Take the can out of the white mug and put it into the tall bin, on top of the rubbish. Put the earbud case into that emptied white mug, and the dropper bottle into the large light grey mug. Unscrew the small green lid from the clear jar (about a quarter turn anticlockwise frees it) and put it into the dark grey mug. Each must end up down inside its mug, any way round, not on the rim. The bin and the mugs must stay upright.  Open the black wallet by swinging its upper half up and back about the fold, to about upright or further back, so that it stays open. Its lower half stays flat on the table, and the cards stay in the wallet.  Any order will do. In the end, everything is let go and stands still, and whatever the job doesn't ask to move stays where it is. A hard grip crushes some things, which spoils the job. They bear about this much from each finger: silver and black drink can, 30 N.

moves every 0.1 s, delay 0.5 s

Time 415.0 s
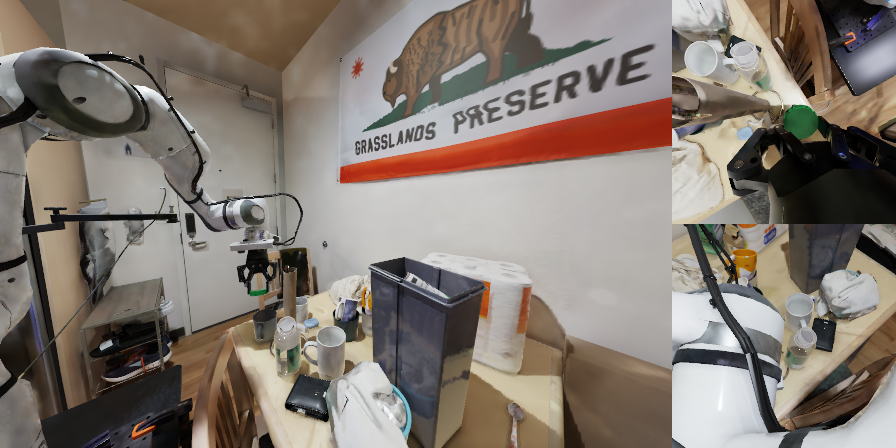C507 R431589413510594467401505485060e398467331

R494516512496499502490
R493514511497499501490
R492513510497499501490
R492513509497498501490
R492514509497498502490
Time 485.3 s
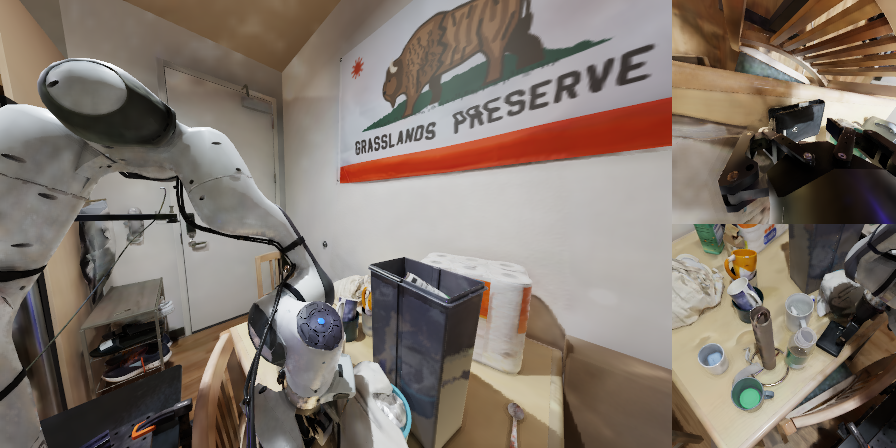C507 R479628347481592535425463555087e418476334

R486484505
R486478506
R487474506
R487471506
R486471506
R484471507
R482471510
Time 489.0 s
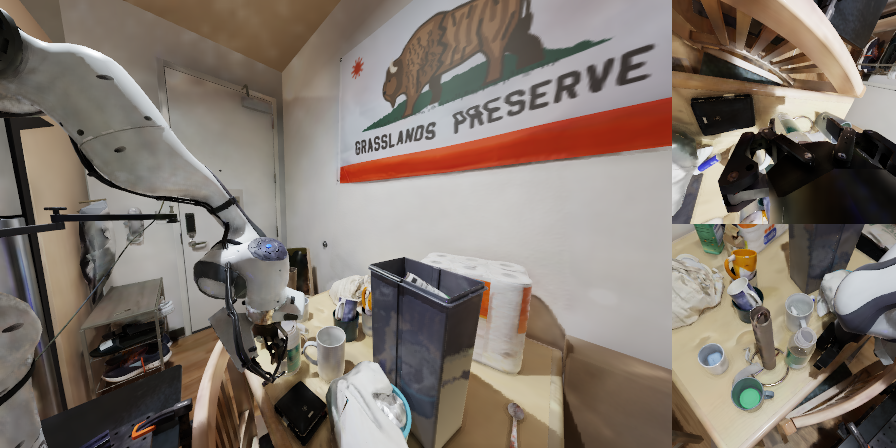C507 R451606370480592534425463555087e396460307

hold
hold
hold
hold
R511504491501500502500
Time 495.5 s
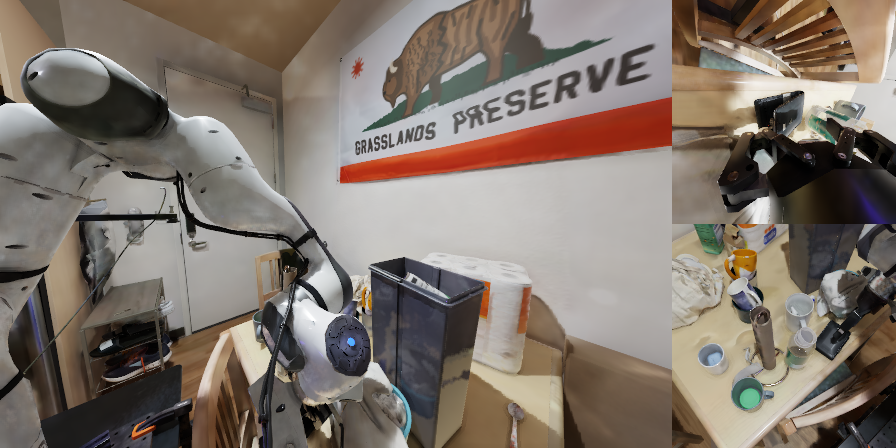C507 R476618353466580550437441551087e420475330

R468482517493500497500
R468486516493500497500
R475490511494500497500
R477494509495501497500
R480496508495501497500
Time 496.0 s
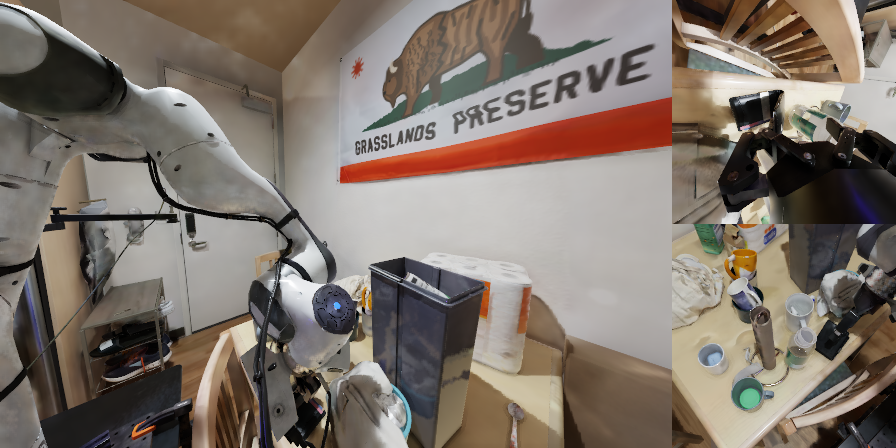C507 R468609360465580548437442551087e411468323

R482498507495501497500
R485498505495500498500
R487499504495500498500
R489500504496501498500
R490500504496501497500
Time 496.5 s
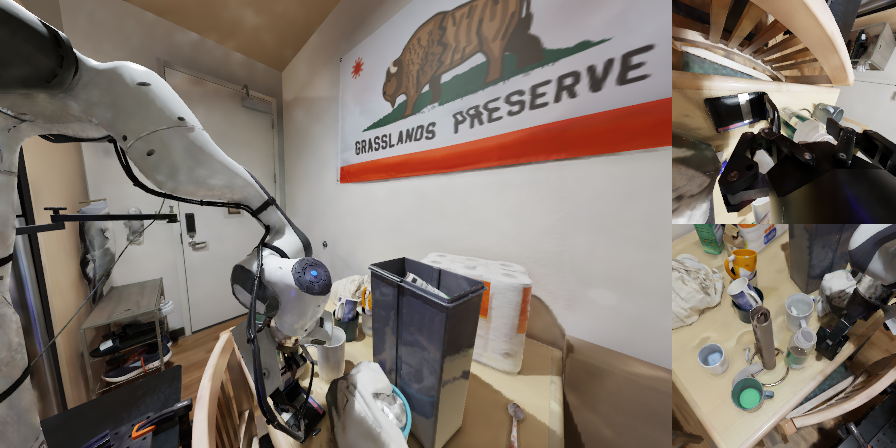C507 R460605366466583545435445552087e404464317

R490500504496501497500
R489500505496501497500
R490500504496501497500
R493500502496501497500
R495500500496501498500
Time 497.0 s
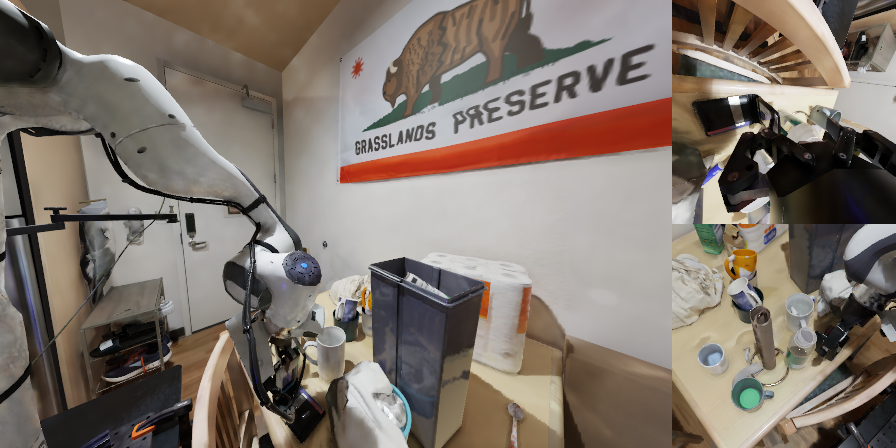C507 R456605368466583543435446553087e401463314

R497500499496501498500
R497500498497501498500
R497500499497500498500
R497500499498500498500
R498500500
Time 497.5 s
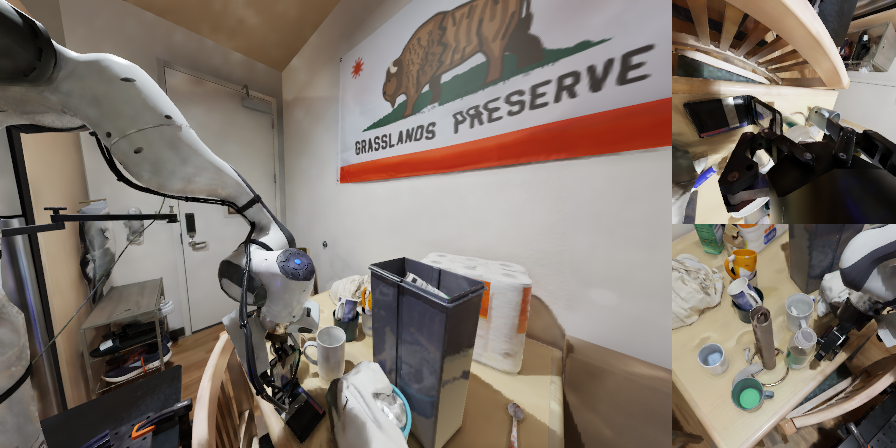C507 R454605370466584542434447554087e400462313

hold
hold
hold
hold
hold
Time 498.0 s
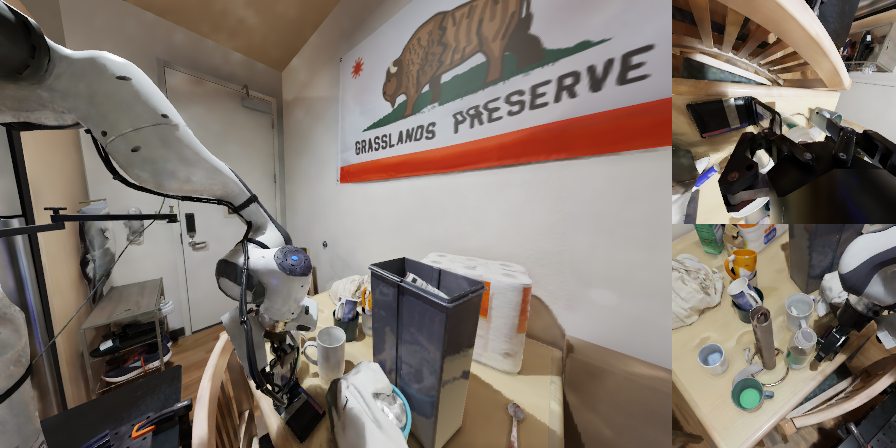C507 R454605370468586540434449555087e400462312

R503486499
R504471498499500500500
R505452503497501497500
R505438509497502495500
R502428517495503492500
R499424522493503489500
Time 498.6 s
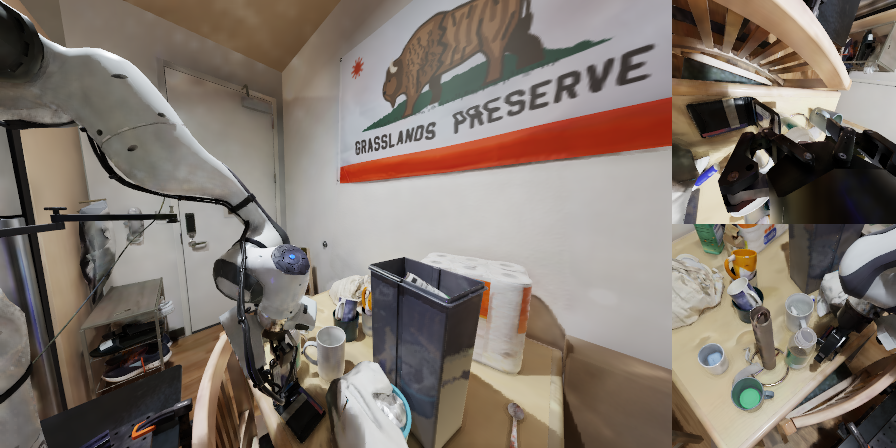C507 R453604369468586540433450555087e398461309

R496425524491503488500
R495427525489503488500
R496430525488502489500
R499433525487502490500
R503437528486502491500
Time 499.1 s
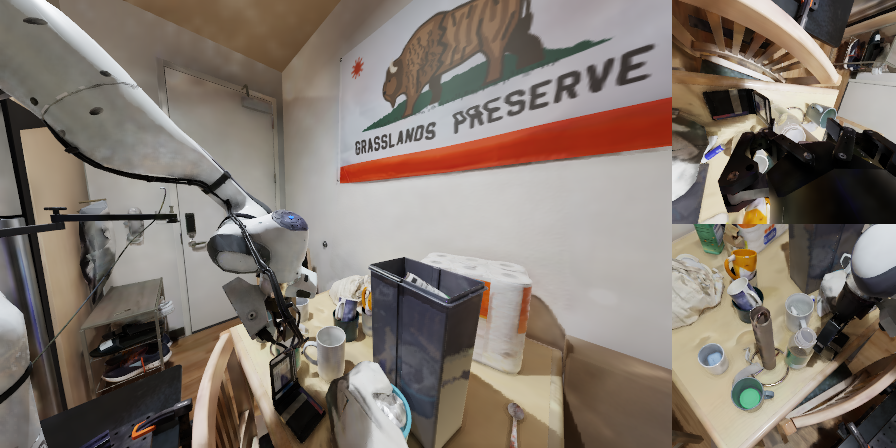C507 R455588372474591533430459559087e392460297

R506440530485503491500
R509443535485503491500
R512446539484502492500
R512466529487502496500
R511485518490501499500
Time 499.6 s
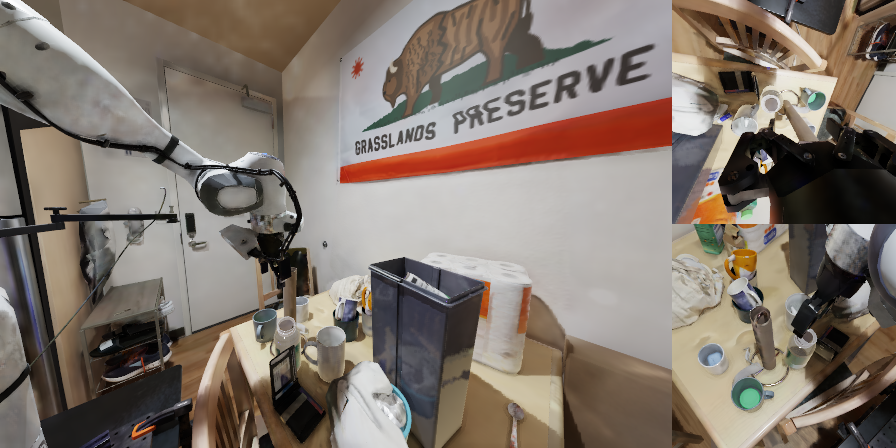C507 R454561384493597523426479564087e381460286

R510501507492501502500
R508507499493501503500
R505506497494500503500
R503504497495500503500
R503503499496500503500
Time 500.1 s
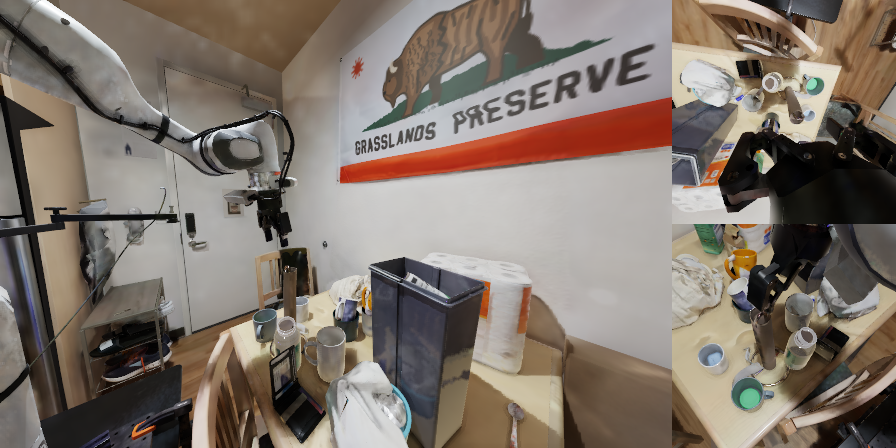C507 R454538398508599512426498568087e380459291

R502502500498499502500
hold
hold
R498500500
R497499500
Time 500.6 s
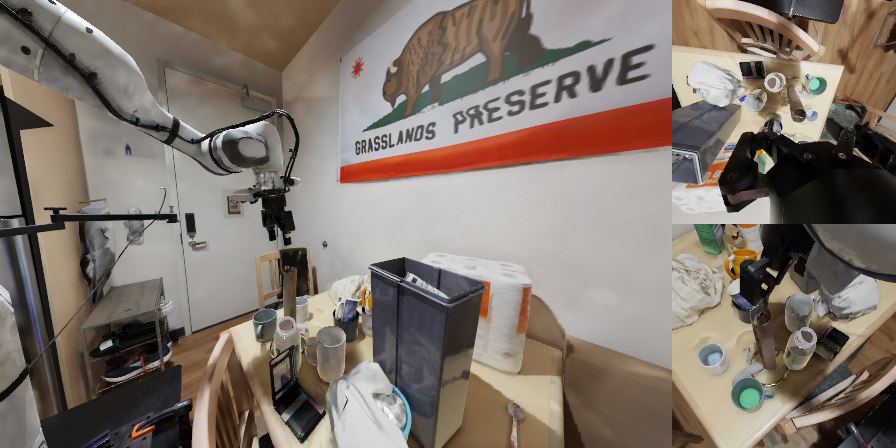C507 R456539398507599508427500569087e381459295

R497499500
R497499500
R497499500
R498499499
R498499499
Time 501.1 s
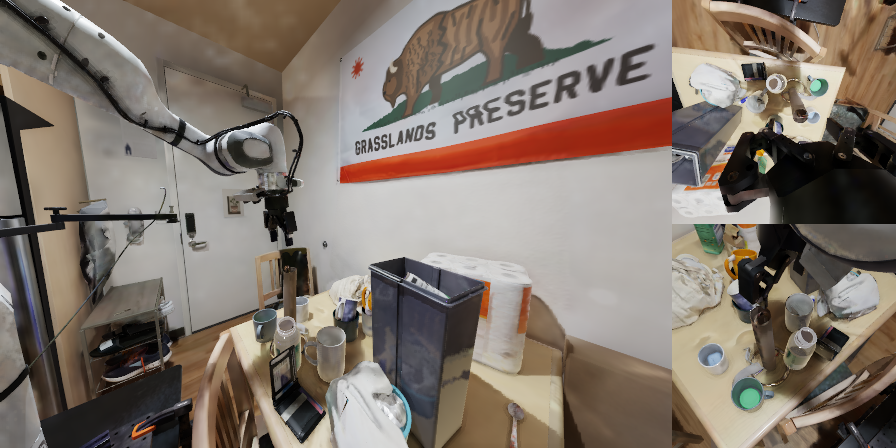C507 R457540398506600506427501568087e383459297

hold
hold
hold
R499501499
R499502499
